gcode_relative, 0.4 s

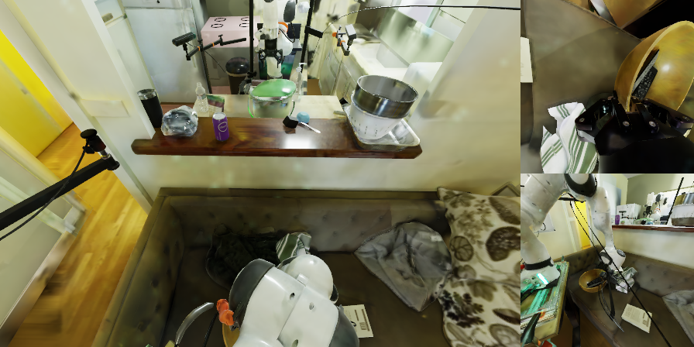R 397 -22 -111, -25 25 -94, -66 66 35, 18. Camera 225 -2 967, 56 35 -75, 53 -85 0

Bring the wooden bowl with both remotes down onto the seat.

G91 G1 X-18.0 Y10.1 Z-44.3 A0.1 B0.1 C-0.1 S0.0
